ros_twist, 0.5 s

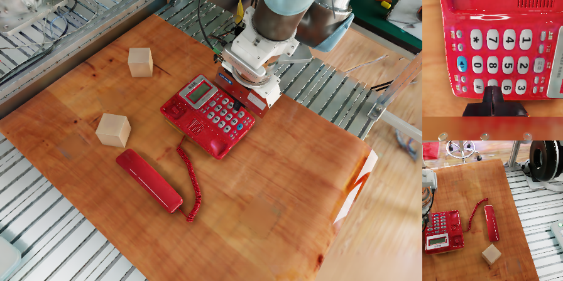R 333 96 58, 0 -15 -99, -2 -99 15, 0. Camera 731 300 653, -40 -28 -87, -62 78 3

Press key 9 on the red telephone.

twist: {linear: {x: 0.000, y: -0.001, z: -0.008}, angular: {x: 0.00, y: 0.00, z: 0.00}}
gripper: {position: 0.000}
